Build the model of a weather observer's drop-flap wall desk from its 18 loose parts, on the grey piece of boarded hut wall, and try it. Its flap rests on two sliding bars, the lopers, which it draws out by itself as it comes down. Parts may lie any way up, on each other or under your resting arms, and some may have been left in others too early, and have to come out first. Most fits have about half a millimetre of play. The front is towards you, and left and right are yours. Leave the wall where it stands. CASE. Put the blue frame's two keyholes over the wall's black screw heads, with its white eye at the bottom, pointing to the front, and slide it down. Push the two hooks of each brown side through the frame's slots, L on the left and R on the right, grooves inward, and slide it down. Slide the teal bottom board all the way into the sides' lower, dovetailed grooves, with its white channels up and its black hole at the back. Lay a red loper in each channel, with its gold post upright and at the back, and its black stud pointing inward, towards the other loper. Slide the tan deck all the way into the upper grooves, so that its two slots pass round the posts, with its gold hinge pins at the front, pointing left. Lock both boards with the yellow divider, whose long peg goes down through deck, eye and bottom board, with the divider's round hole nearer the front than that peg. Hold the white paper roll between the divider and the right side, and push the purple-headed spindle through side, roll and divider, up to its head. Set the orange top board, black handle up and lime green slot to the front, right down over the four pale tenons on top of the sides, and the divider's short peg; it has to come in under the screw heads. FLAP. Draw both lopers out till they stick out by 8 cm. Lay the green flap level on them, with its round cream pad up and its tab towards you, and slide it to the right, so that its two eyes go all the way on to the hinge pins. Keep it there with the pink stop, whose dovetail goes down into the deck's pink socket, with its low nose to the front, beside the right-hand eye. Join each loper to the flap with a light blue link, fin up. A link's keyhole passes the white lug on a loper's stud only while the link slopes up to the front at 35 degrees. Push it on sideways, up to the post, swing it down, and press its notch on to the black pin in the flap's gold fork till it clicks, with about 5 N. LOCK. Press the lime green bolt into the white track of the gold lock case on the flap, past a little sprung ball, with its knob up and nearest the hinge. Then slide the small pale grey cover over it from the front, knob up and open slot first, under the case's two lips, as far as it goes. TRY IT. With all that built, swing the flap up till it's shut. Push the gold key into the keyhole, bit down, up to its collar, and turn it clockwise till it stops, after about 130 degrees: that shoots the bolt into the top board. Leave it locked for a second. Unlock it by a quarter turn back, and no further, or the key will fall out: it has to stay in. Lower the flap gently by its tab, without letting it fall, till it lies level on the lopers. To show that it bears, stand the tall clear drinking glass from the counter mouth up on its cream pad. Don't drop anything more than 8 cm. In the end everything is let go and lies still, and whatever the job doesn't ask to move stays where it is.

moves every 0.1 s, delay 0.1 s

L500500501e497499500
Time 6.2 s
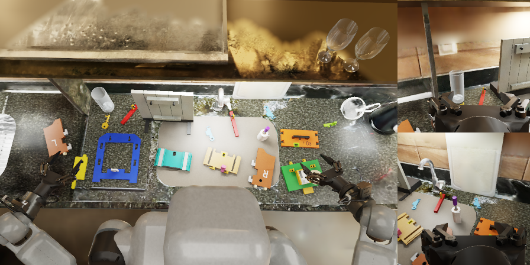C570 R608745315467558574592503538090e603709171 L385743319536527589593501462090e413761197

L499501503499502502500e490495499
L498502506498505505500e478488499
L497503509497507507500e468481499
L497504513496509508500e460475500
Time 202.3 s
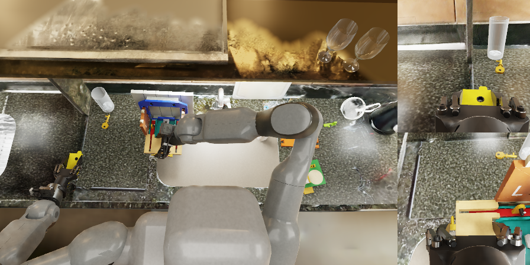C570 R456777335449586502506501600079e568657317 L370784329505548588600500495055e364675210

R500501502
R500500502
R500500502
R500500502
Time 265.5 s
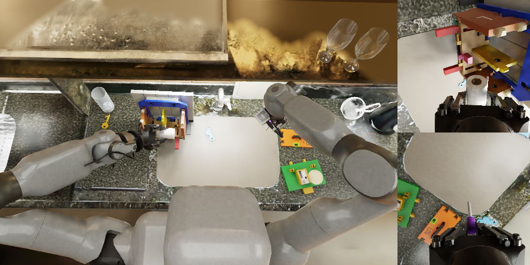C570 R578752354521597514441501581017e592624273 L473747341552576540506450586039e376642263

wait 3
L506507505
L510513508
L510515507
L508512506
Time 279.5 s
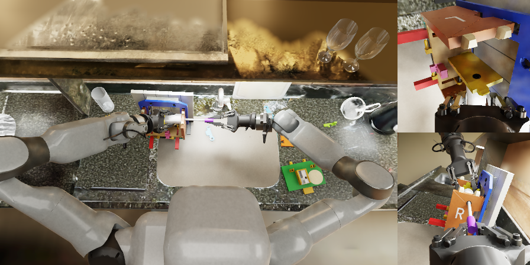C570 R510755357404526511504474596017e628695278 L479757361552575540506450586039e386645286

R496499500
R497499500
R496499501
R496499501
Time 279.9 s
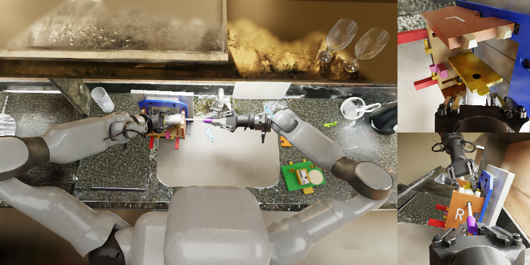C570 R509755357404525511504474596017e628697278 L479757361552575540506450586039e386645286

R495499501
R495499501
R495499501
R494499501
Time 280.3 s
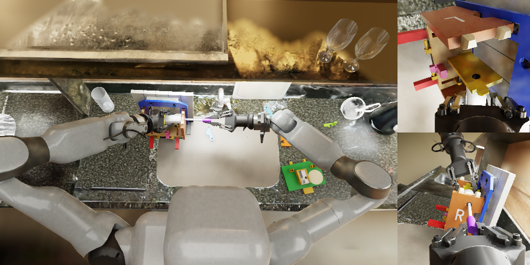C570 R508755357404525511504474596017e628697279 L479757361552575540506450586039e386645286

R495499501
R495499501
R494499501
R495499501
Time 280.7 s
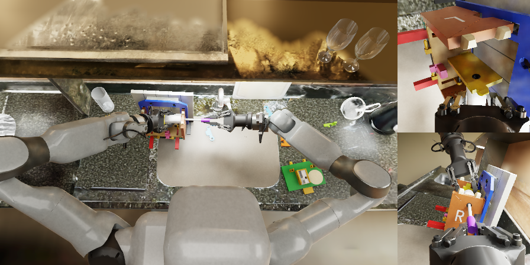C570 R506755358404525511504474596017e628697280 L479757361552575540506450586039e386645286

R495499501
R495499501
R495499501e499505501
R495499501e499505501
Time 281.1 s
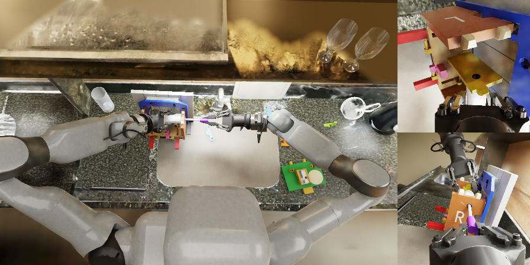C570 R505755358404525511504474596017e627697280 L479757361552575540506450586038e386645286

R495499501
R494499501
R495499501
R495499501
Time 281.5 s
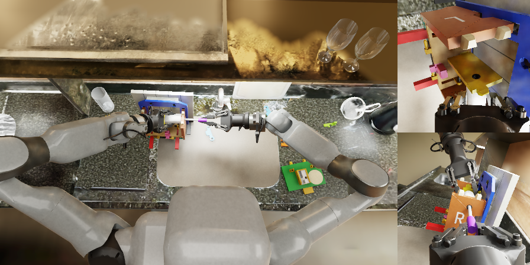C570 R504755358404525511504474596017e627698281 L479757361552575540506450586038e386645286

R494499501
R493499501
R495499501
R495499501
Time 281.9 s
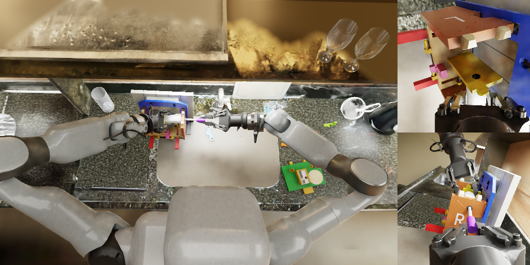C570 R502755358404525511504474596017e627698282 L479757361552575540506450586038e386645286

R494499501
R493499501
R495499501
R495499501
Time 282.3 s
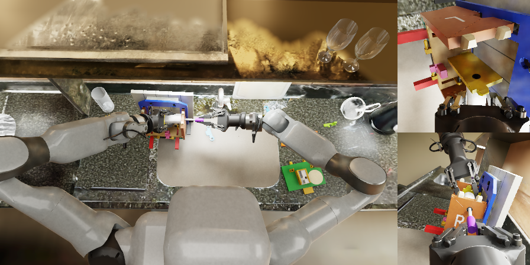C570 R500755358404525511504474596017e626698282 L479757361552575540506450586038e386645286

R494499501
R494499501
R495499501
R495499501
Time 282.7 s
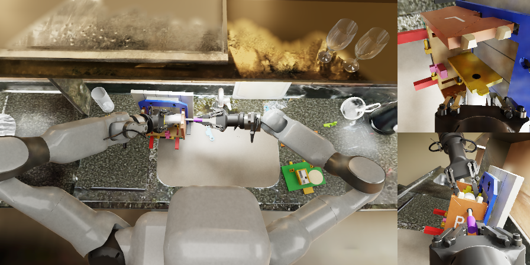C570 R499755358404525511504474596017e626698283 L479757361552575540506450586038e386645286

R494499501
R493499501
R494499501
R497499501
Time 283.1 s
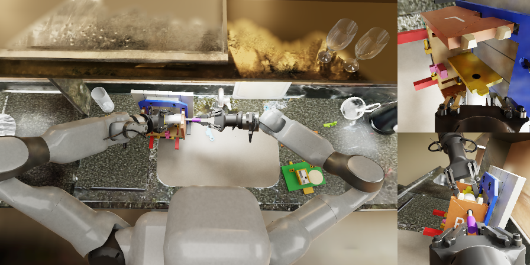C570 R497755358404525511504474596017e625699284 L479757361552575540506450586038e386645286

R498499501
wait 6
R498499500
R496499500
R495499500
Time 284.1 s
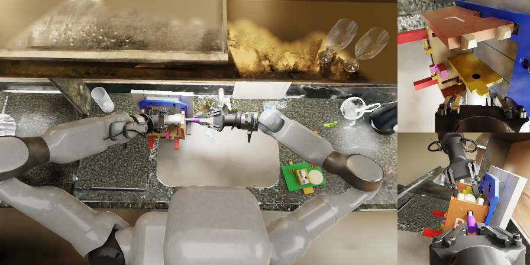C570 R496755358404525511504474596017e625699285 L479757361552575540506450586038e386645286

R495499500
R495500500
R495500500500499501490
R495499500
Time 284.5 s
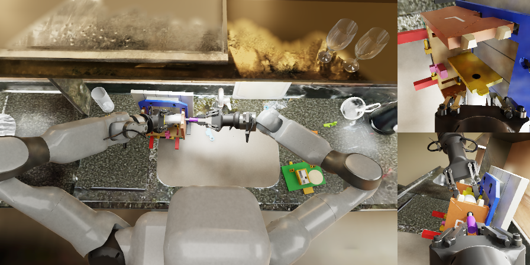C570 R494755358404525511504474596017e624699286 L479757361552575540506450586038e386645286

R495499500
R495499500
R496499500
R496499500
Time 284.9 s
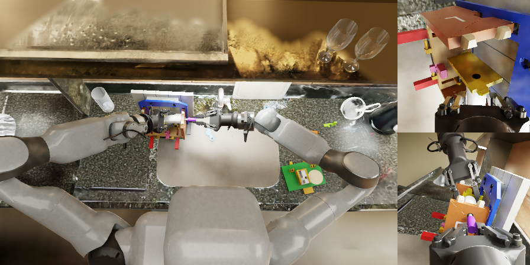C570 R493755358404525510503474596017e623699287 L479757361552575540506450586038e386645286

R497499500
R497499500
R497499500
R496499500
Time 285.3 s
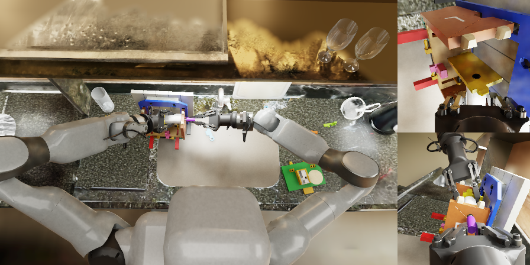C570 R492755358404525510503474596017e623699288 L479757361552575540506450586038e386645286

R496499500
R497499500
R497499500
R497499500
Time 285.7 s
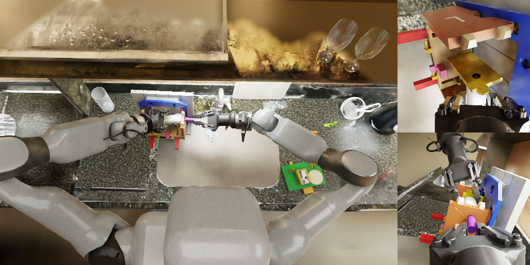C570 R490755358404525510503474596017e622699288 L479757361552575540506450586038e386645286

R497499500
R498499499
R498499499
R498499499
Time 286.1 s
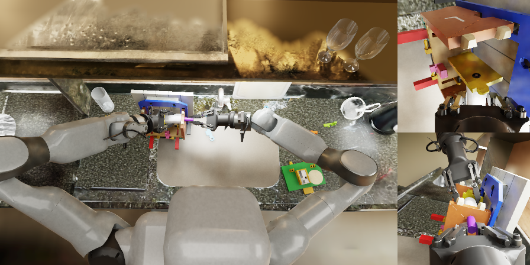C570 R490755358404525510503474596017e622699289 L479757361552575540506450586038e386645286

R497499499
R497499499
R497499499
R497499499
R498499499
R498498500
R497498500
R497499499
R500500500
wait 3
R499500500500500500514 L500500500500500500514
R499500500500500500508 L500500500500500500509
R500500499500500500505 L500500500500500500506
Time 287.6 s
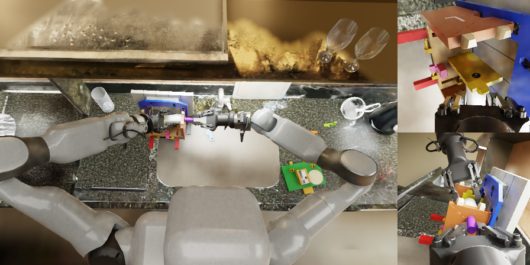C570 R489755358404525510503474596021e622699289 L479757361552575540506450586043e386645286

hold
hold
hold
R505496499 L496494497
R510491498 L492488494
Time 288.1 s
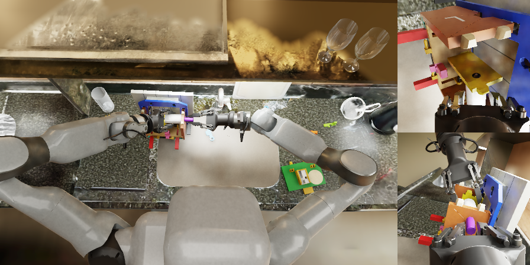C570 R489755358404525510503474596025e622699288 L478757361552575540506450586047e385644285

R519482498 L483477488
R525475498 L477469483
R518472501 L485466481
R507473503 L495468480
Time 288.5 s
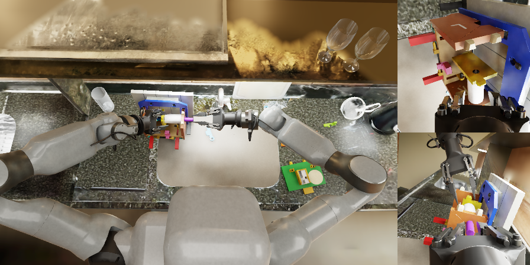C570 R496748357404525510503474597025e626697283 L472747355552576540506450587047e380642273

R501483501 L499483488
R500493500 L499496497
L498501499
L499501500
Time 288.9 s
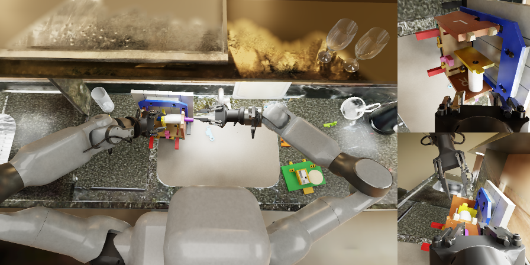C570 R497742358404525510503474596025e627695281 L472741351552575540506450586047e377640265

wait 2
R505507499500500497500e501498499
R520524497501498489500e503492495
R544545495501497478500e505485490
R572559498500499469500e508479483
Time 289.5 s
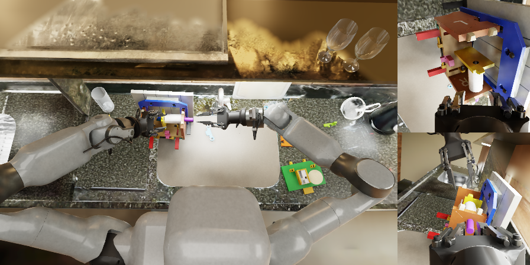C570 R502750355407536508497473596025e628693280 L471741351552575540506450586047e377640265

R600563500499501463500e509476478
R624559499497503460500e510476473
R640548495496507460500e510479469
R646534489494511461500e510483467
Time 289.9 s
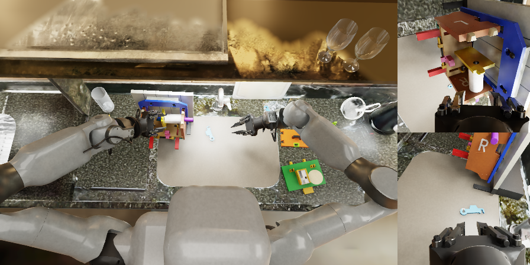C570 R546778353440580505485482597025e631684271 L471741351552575540506450586047e377640265

R641521482493513465500e508489468
R625509479493514471500e507494471
R603502476494514477500e506498475
R574498479495511484500e504499481
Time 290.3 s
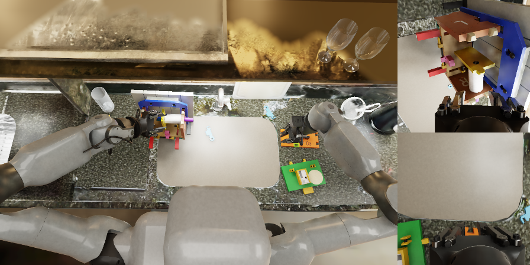C570 R601787345487599502497498600025e634680260 L471741351552575540506450586047e377640265

R542497487497507491500e502500489
R517498497500503496500e501500495
R504499500
hold
